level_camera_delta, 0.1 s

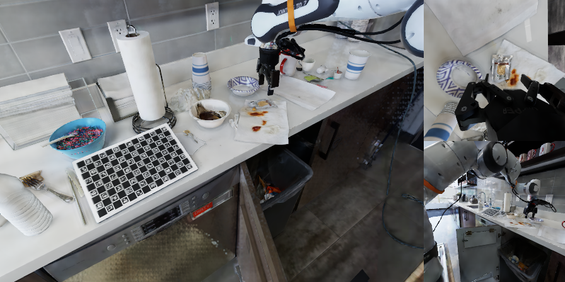R 191 445 818, 0 100 -1, 22 -1 -98, 88. Camera 518, -3 65 76, 100 5 0

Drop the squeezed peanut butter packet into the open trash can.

R498511500500500500500
